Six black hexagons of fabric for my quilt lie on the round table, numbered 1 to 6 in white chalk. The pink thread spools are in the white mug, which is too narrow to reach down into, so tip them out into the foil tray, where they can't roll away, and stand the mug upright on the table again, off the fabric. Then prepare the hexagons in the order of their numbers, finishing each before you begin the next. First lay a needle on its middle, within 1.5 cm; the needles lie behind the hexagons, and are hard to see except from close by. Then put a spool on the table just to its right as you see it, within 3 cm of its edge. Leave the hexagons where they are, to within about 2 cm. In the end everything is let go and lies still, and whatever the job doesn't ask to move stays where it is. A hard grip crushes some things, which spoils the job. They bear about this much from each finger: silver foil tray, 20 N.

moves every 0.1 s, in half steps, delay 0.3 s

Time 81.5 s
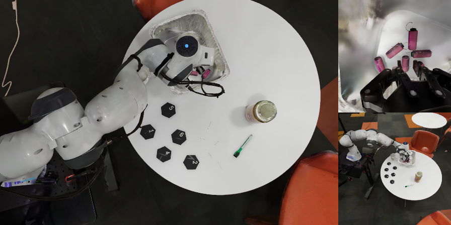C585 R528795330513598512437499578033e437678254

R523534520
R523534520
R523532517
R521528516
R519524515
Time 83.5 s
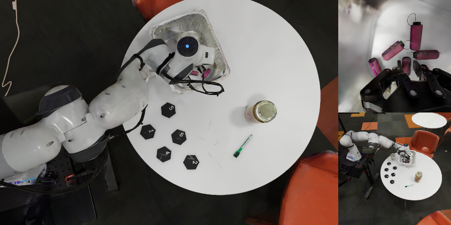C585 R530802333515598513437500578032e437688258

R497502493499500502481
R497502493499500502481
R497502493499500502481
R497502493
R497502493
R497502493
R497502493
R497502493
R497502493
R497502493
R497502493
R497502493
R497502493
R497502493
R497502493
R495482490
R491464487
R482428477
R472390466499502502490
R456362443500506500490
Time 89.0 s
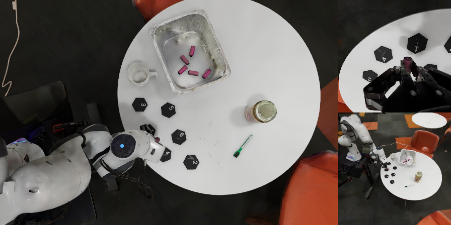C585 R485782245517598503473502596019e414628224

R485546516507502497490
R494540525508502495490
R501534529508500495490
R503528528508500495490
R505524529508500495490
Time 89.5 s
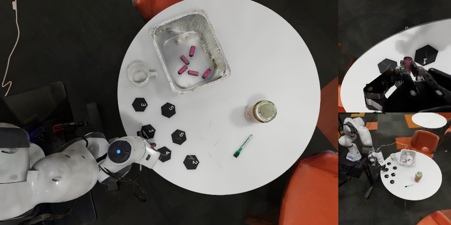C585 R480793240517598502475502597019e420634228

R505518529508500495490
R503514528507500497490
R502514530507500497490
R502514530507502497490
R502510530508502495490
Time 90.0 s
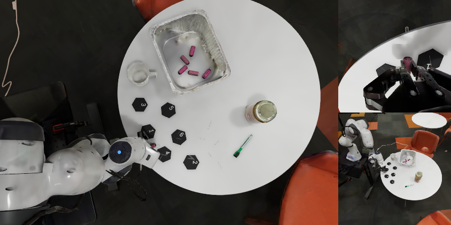C585 R480799240518598502475502597019e425639231

R501504532508502495490
R501500532508502495490
R500496531507502497490
R500494531507502497490
R501494529507502497490
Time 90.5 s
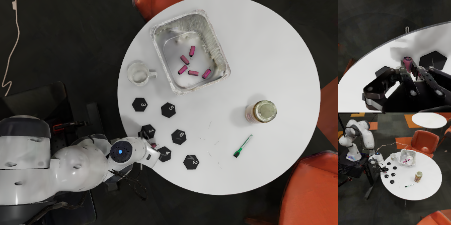C585 R481802240518598502475502597019e426641233

R498494525507500497490
R498496518
R496498510
R495500504
hold
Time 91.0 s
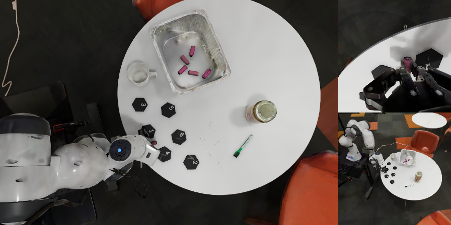C585 R481801243520598504476500597019e427642234

hold
hold
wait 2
R498498499500500500514
R498498499500500500513
R500498500500500500513
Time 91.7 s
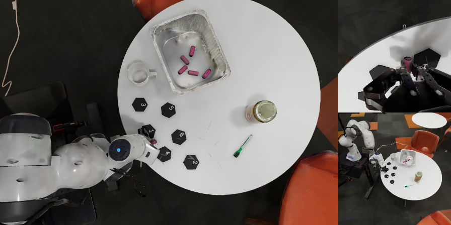C585 R481801243520598505476500597019e427642234

R500498500500500500506
hold
hold
hold
hold
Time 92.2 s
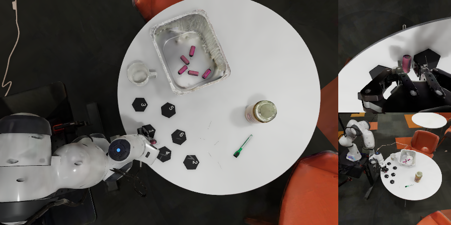C585 R481801244520598505476500597032e426641232

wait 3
R501480498
R501462498
R517430499499504502505
R531404496497508505505
R555416495496516510500
R577436490495520511500
R591464492495524511500
R568490498496516510500
R571508507498516511500
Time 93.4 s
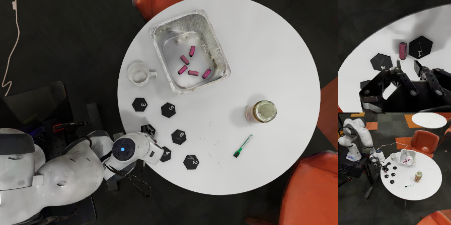C585 R486791245518598506480498598037e422635225

R575518512499518513500
R591524513500522514500
R576524511501516513500
R581526511501518513500
R583528511503520514500
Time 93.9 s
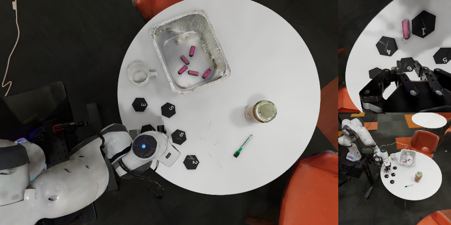C585 R501785244514599501495500600037e422636220

R596526514502522515500
R576524515501518513500
R579526517501520513500
R584528518503522514500
R590528519502524515500
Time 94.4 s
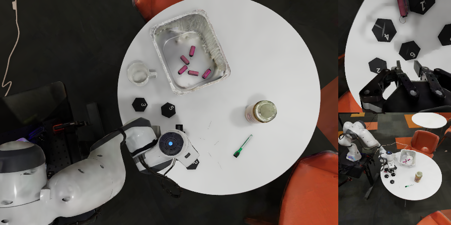C585 R516785244510600500506499600037e427643219

R576528522501520513500
R568534524501518513500
R558540525500516512500
R550542522500514512500
R545540519501512510500
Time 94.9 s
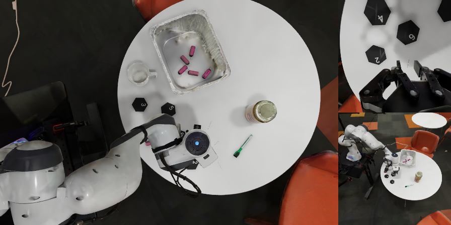C585 R528786244505600500517499599037e433651220

R539538518501512510500
R528532516500510507500
R516534515500506507500
R507536514500504507500
R502538515500504507500
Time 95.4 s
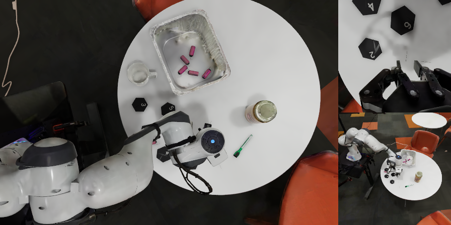C585 R537789245502600500524499597037e437660221

R500538514498504506500
R499538513498504506500
R499532513498502506500
R500526512498502506500
R501522510497502505500
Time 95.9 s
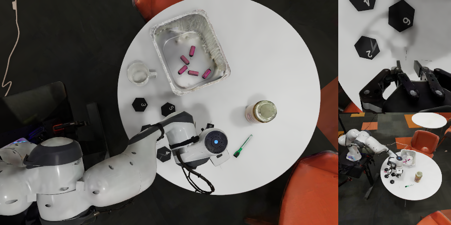C585 R538792246502600501525499597037e439664221

R498518511497502505500
R498518511497502505500
R496518510497502505500
R497518508
R498512506
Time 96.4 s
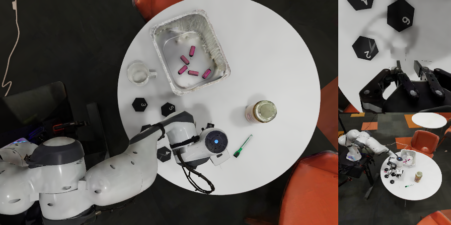C585 R539793246502600501525499597037e439665222

R501508503
hold
R500498496
R499496497
hold
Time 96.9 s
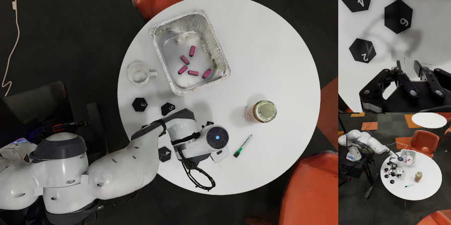C585 R538796248500600500526501597037e440667224

R497498501
R497498501
R497498501
R497498501
R497498501
R497498501
R497498501
R497498501
R497498501
R497498501
R497498501
R497498501
R497504501
R497510501
R497516501501500498500
R499522502
R501526503
R505524503
R508526503
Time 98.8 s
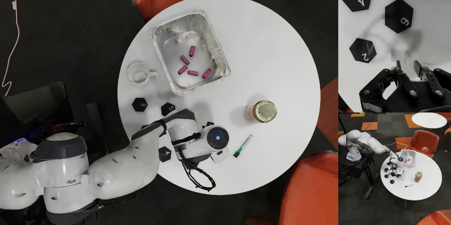C585 R538796247499600499526501597037e440668224

R511528502502500494500
R512530503502500494500
R513528501503500492500
R516528501502500494500
R517528499502500494500
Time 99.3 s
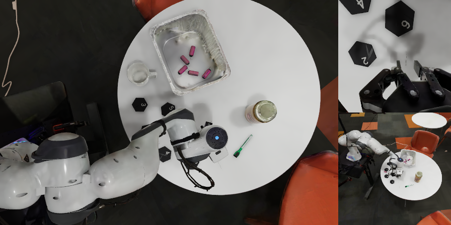C585 R536799248498600500526501597037e440669224

R517528499500500493500
R521526501501500491500
R522526500501500491500
R522524500500500493500
R521524497500500493500
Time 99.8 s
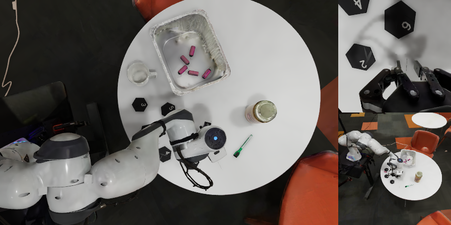C585 R536802248498600500526500597037e441670224

R523522498500500493500
R523522498500500493500
R523522498500500493500
R523524498500500493500
R523524498500500493500
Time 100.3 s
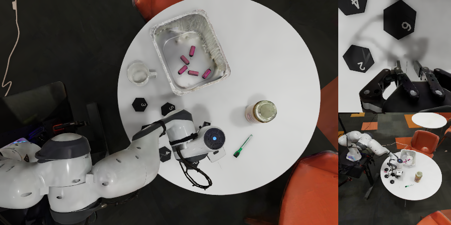C585 R535804248498600501526500596037e441671224

R523528498500500493500
R523530498500500493500
R500500500500500500500
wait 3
R500502500
R500504500
R500504500500500500463
R500504500500500500463
R500506500500500500466
R499506497500500500476
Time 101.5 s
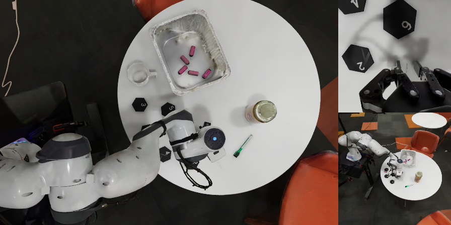C585 R536804248498600501526500596036e441672224

R499508497500500500485
R499506497500500500494
R499506497
R499506497
R499506497
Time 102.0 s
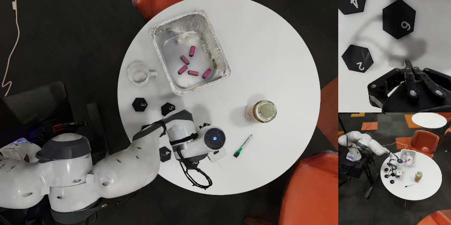C585 R536804248498600501526500596001e441671224

R501506498
R501506498
R501506498
R501506498
R501506498
R501506498
R501506498
R501506498
R501506498
R501506498
R501506498
R501506498
R501490498
R500474500
R496442491
R493410486
R479402463
R463404443498496499500
R451420436
R444442428500492500500
R443458426501492498500
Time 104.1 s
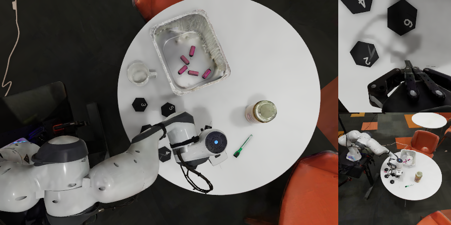C585 R536796243499600501528500596001e439666221

R448466429500492496500
R454486438502492494500
R463500450500492493500
R471508460499492494500
R481502474497492493500
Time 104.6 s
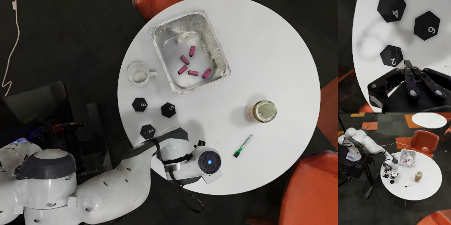C585 R527793228497600501527500596001e435657214

R493504486497492493500
R503504495497492493500
R507506500497492493500
R512510500497492493500
R514512500497494493500
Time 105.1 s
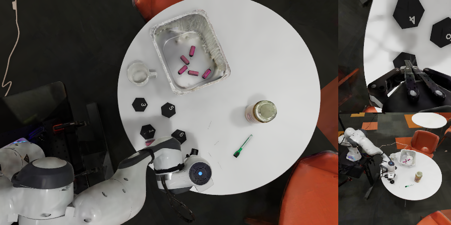C585 R522797222497600501526500596001e434656210

R515508498497494493500
R517506499498494492500
R520506498498494492500
R522506500497494493500
R522502500497494493500
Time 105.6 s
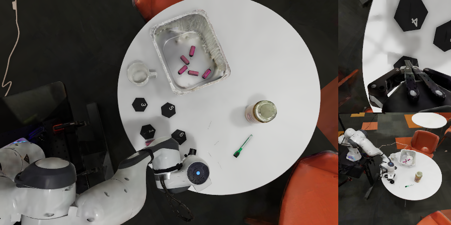C585 R521801222496600501526500597001e435658210

R524496499497494493500
R526492500495494492500
R524492499495494492500
R524492499495494492500
R524492499497494493500
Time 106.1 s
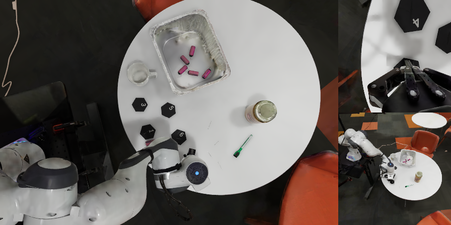C585 R520803222496600502526499597001e435659210

R522492500497494493500
R514494500
R507498500
hold
hold
hold
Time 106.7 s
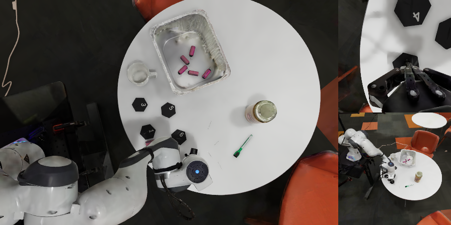C585 R523802222500600500523500597001e435659211

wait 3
R500500500502502501516
R500500500502502501516
R500500500502502501514
hold
hold
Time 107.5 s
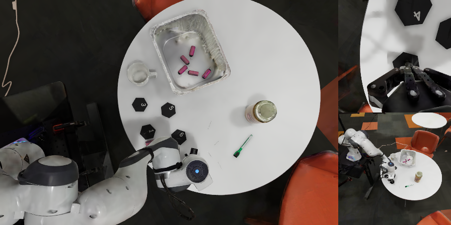C585 R524802222500600500523500597012e435659211

hold
hold
hold
R498500503
R497498505
R497498505
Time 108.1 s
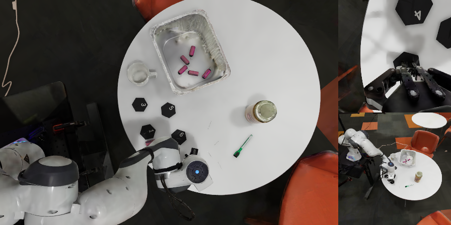C585 R524802222500600500523500597017e435659211

R498480503
R498462503
R496428514500498500524
R492396523497498501524
R487394546496498500521
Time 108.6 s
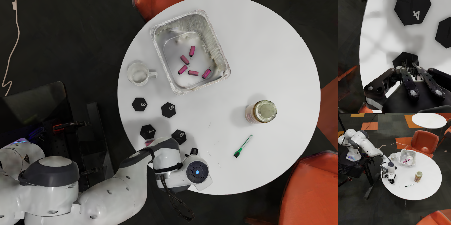C585 R524801222500600501524499597017e435659211

R480404565496498500512
R471422579
R468450558
R470460559493502500500
R472462563494502498500
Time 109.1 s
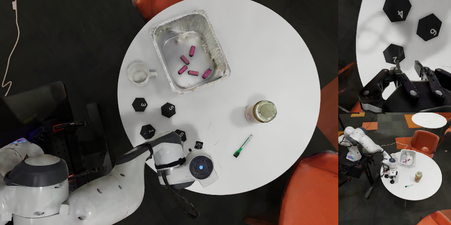C585 R528788230503600502522497598041e433653213

R474460571493502496500
R477464554495504497500
R480460558493504496500
R480458561493504496500
R481456571493502496500
